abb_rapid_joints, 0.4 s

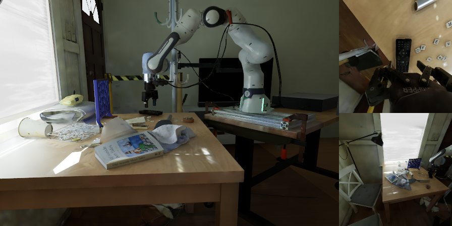R joints -28 37 -21 -107 19 141 8, 426 -469 54, 0 0 -100, 92 38 0, 88. Camera 1162 720 278, -59 -79 -19, -80 60 -1
MoveAbsJ [-28.1,37.3,-20.6,-107.0,19.3,141.4,8.2], vmax, fine, tool0;
g_MoveTo 88.2;

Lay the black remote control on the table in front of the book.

MoveAbsJ [-29.4,40.9,-19.3,-105.2,20.3,143.2,7.5], vmax, fine, tool0;
